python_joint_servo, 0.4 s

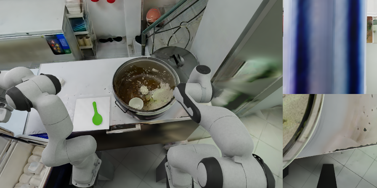R joints 6 -35 -9 -156 -6 121 47, 344 -323 577, -1 0 -100, -1 -100 0, 46. L joints 19 36 42 -108 51 84 93, 117 828 560, -100 6 -1, -6 -100 0, 61. Camera -165 -37 1478, 50 0 -86, 4 -100 2
right.servo_j([0.105, -0.619, -0.149, -2.726, -0.103, 2.108, 0.826])
right.gripper.move(0.046)
left.servo_j([0.340, 0.633, 0.725, -1.883, 0.898, 1.462, 1.619])
left.gripper.move(0.061)

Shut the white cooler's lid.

left.servo_j([0.259, 0.535, 0.749, -2.018, 0.896, 1.455, 1.367])
